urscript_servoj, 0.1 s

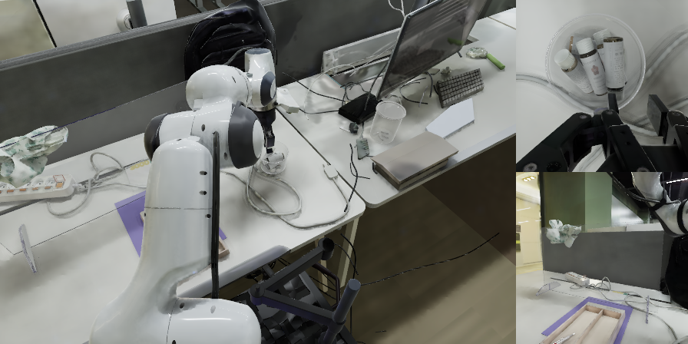R joints -32 53 -12 -71 4 118 -116, 536 -492 128, -15 -3 -99, -95 28 14, 35. Camera -211 -25 981, 58 -33 -75, -50 -87 0
servoj([-0.5613, 0.9197, -0.2088, -1.2456, 0.0699, 2.0535, -2.0307])
rq_move(154)

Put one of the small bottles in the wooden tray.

servoj([-0.5790, 1.0256, -0.2145, -1.0748, 0.0422, 1.9705, -2.0701])
rq_move(156)
